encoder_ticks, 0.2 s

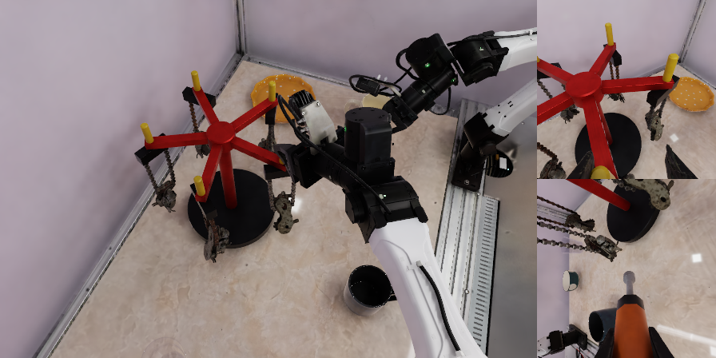R joints 30 62 52 -30 -17 50, 258 -190 219, 48 62 -62, 1 -71 -70, 24. L joints -54 109 110 -26 -26 -11, 386 -7 337, 83 -41 -39, -45 -90 -1, 55. Camera 242 413 885, 23 -50 -83, -91 -41 0
2393,2755,2639,1704,1855,2614,24,1428,3292,3304,1748,1755,1922,55

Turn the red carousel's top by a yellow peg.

2393,2755,2639,1704,1855,2614,0,1400,3346,3371,1713,1683,1875,54
